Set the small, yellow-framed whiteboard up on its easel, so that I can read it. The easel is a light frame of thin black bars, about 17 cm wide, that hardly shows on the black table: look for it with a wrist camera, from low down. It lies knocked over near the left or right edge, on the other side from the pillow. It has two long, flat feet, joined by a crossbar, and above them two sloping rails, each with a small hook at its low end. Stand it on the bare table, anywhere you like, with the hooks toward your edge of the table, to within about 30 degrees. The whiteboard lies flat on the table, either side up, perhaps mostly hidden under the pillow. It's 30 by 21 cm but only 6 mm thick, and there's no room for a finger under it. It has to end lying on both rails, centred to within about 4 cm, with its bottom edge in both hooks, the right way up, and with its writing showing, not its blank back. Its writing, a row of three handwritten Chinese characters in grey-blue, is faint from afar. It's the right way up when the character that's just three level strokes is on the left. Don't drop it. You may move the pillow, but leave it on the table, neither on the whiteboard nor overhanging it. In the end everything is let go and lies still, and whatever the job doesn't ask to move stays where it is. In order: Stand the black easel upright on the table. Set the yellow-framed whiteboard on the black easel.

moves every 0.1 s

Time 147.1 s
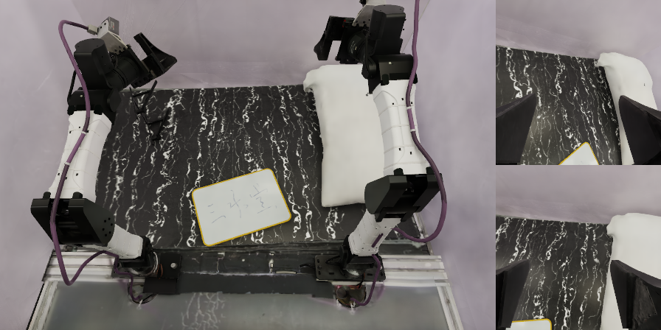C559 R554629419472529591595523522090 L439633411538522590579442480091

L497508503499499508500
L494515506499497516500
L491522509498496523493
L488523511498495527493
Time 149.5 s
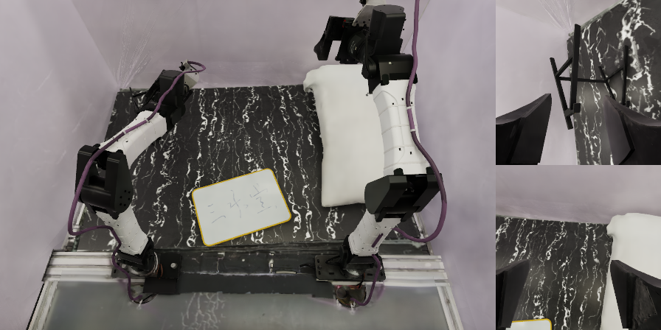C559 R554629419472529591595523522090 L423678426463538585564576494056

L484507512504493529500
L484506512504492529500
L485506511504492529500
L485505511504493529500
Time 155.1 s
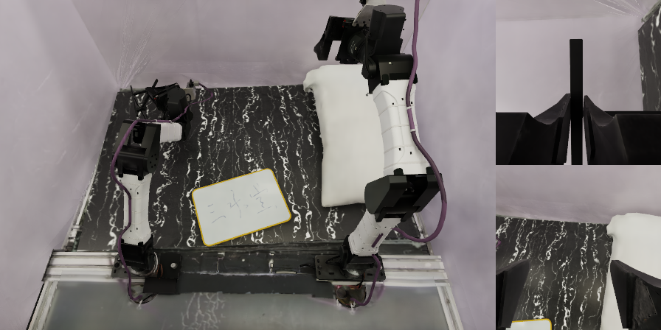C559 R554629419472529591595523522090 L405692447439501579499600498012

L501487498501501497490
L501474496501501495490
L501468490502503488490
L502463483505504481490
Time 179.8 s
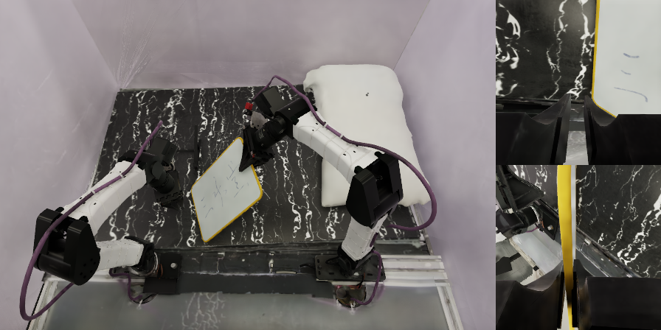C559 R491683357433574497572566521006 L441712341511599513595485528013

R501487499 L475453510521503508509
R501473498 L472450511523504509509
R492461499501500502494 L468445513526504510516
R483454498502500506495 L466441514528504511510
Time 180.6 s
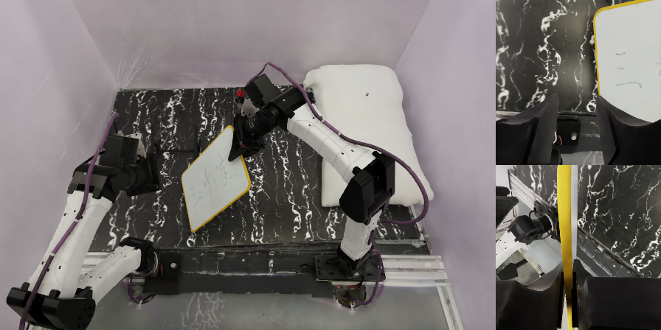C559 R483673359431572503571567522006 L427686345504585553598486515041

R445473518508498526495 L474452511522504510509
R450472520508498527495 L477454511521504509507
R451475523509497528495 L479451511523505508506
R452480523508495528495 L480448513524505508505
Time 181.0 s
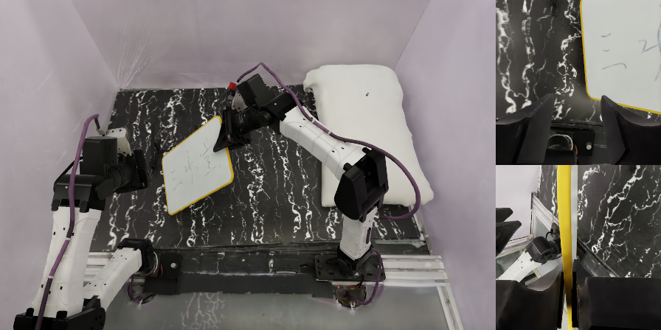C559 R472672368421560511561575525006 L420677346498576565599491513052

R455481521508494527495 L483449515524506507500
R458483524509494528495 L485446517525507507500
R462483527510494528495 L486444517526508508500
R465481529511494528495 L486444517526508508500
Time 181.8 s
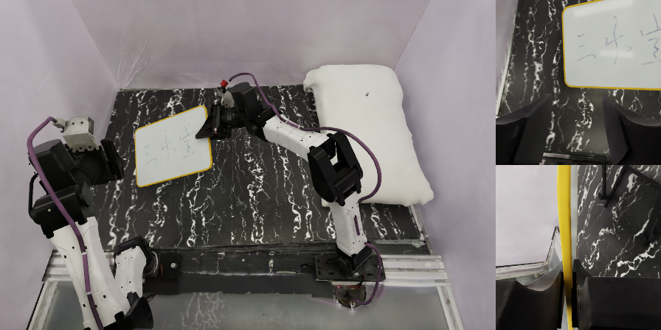C559 R456684389407533518537588531006 L407657350494550587599494510053

R483486536515494527495 L502458511518510508500
R485484534515494526495 L506467509513509507500
R488481534516493525495 L505472507511507507500
R490475535518494525495 L502474506510504506500
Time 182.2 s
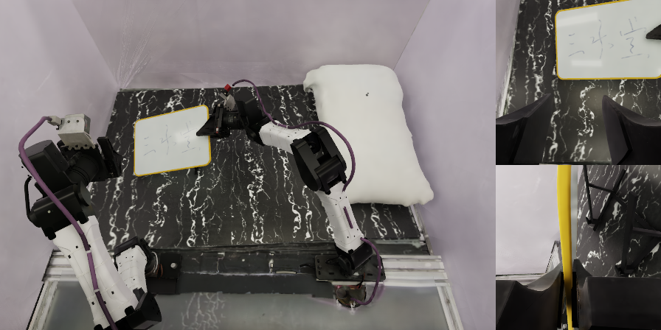C559 R454697401404521520527591531006 L408654351498544590600495504053

R492467533519494525495 L501474506509503506500
R494459523518494522495 L500477505508502505500
R496460518517494519495 L500485504506502504500
R497461513516494517494 L499495502503501502500
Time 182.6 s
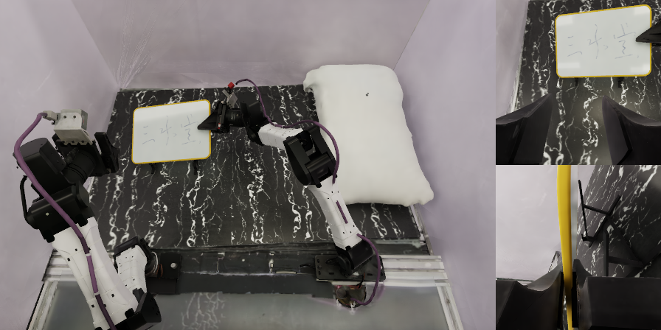C559 R453700410403509521517592536006 L409647352499537593600500501053

R497463512516494516495
R499468510514495514495 L500503500
R500470508513496513495 L499505499
R501468507513496512495 L499505499
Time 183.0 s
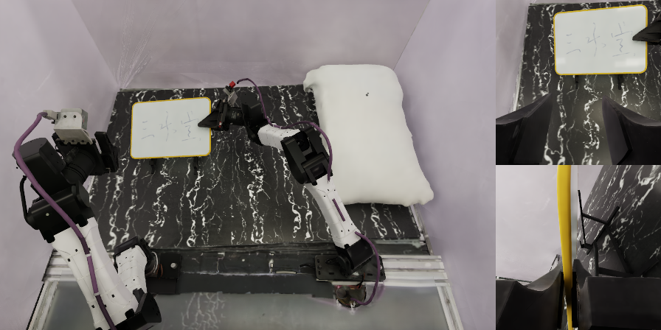C559 R453702414402503521511591539006 L409647352500535594600501500053

R500466506513496511495 L499505499
R500465506513496511495 L499505499
R501466506513497510495 L499505500
R501468506512497510495 L499505500
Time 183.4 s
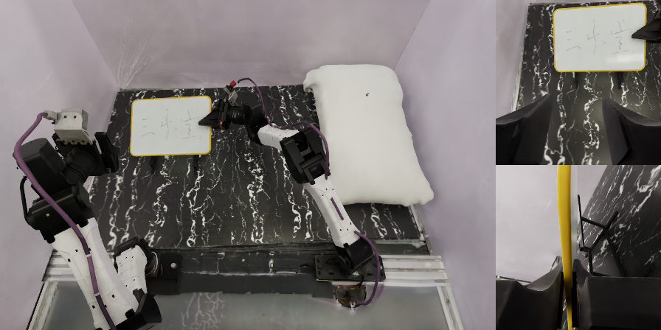C559 R453702417402500520508591541006 L409647352500535593600501500053

R501468503512497509495 L499504500
R500467501511497509495 L499503499
R500466500511497508495 L499502499
R500466499511497508495
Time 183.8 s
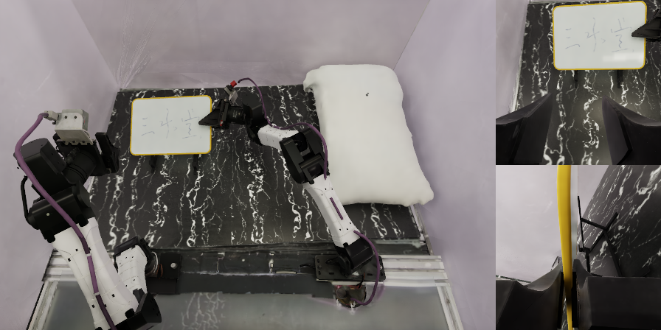C559 R453703417402498520507591541006 L409648352500536593600501500053

R500466500511497508495
R500466499511497508495
R501468499511498507495
R501475499509499506495
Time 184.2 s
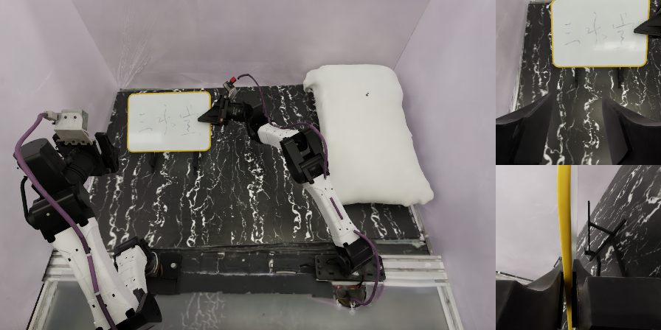C559 R453698417402493517502589546006 L409648352499536593600501500053

R501483499506499504495
R500488499504500502495
R500491500
R500494501
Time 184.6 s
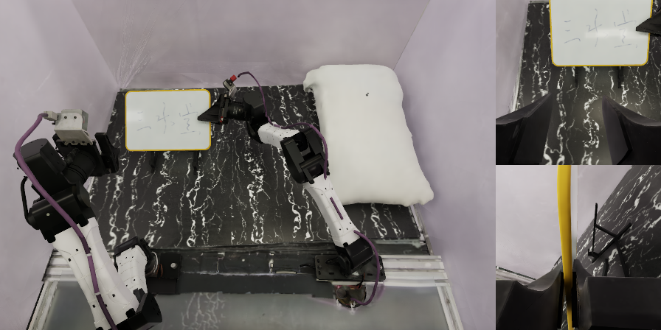C559 R453696417402490516499587550006 L409648352499536593600501500053

R500495501
R500495501
R500495501
R500496501
R500496501
R500496501
R500496501
R500496501
R500496501
R500496501
R500496500
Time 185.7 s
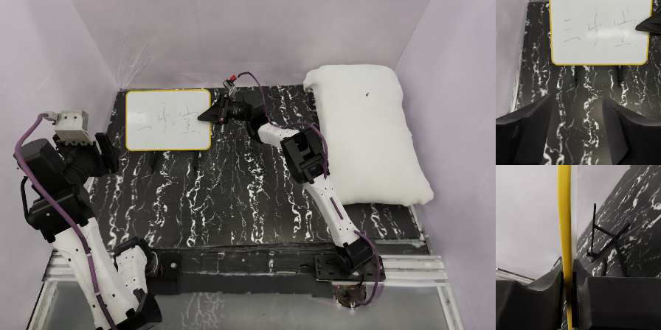C559 R453696417402491516500587549006 L409648352499536593600500500053

R500495500
R500496499
R500498499
hold
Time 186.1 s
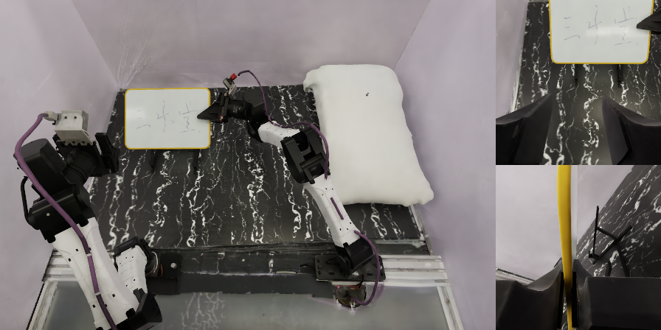C559 R453694417402490516500587550006 L409648352499536593600500500053

R500503499
R500503500
R500504500
R502513499
R504523498501500500495
R504530498502501501495
R505536498503501500495
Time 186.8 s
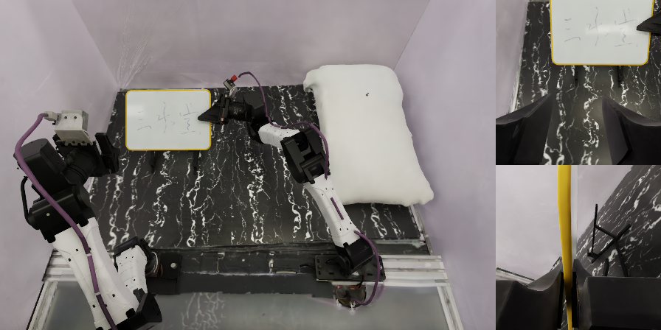C559 R454696416402490516499586551006 L409648352499536593600500500053

R504536500503501500495
R503538502
R503540499
R502544497
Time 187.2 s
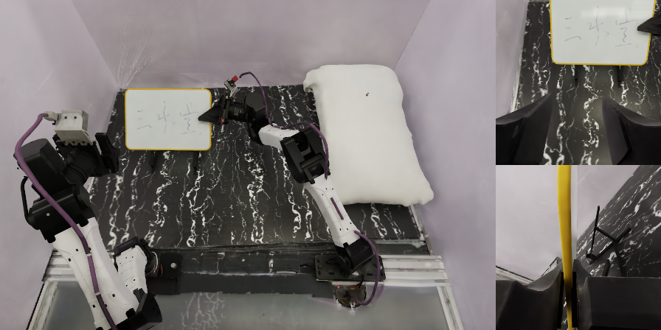C559 R454695416402487516498583556006 L409648352499536593600500500053

R502548494497501497495
R502546496496501497495
R501543495496501497495
R501537495497501498495
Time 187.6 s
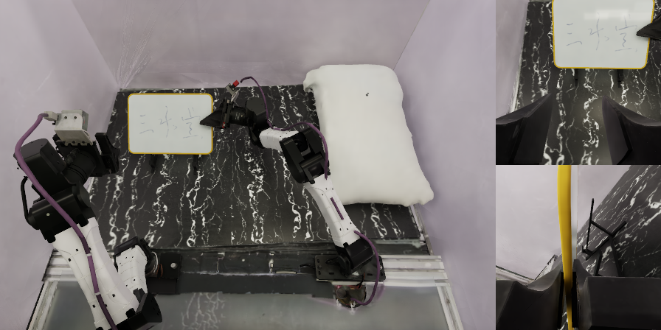C559 R455700415402488516499583555006 L409648352499536593600500500053

R500537493497501499495
R501535493497501499495
R501531495
R500528496
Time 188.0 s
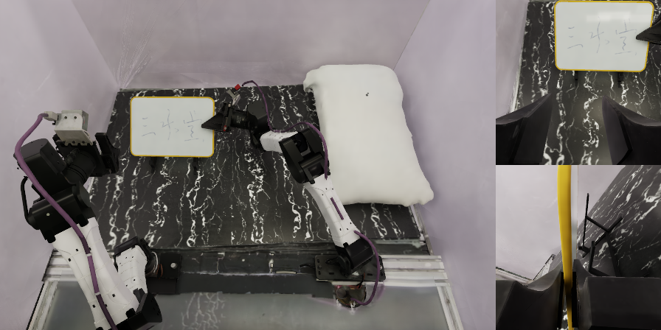C559 R456703414402488518500584555006 L409648352499536593600500500053

R499525497
R499525497
R499526497497500498495
R499526497497500498495
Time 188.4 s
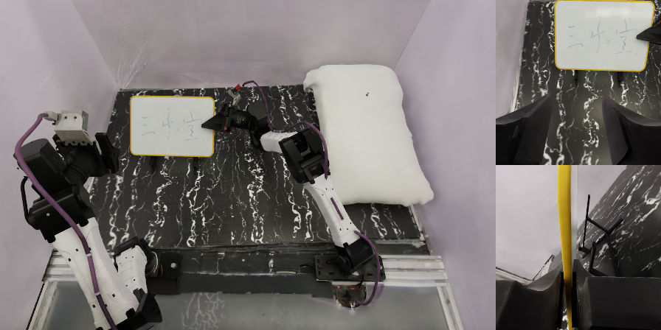C559 R456702414402487518499583556006 L409648352499536593600500500053

R499525497496499498495
R498523497496499498495
R498515498497499498495
R498504498
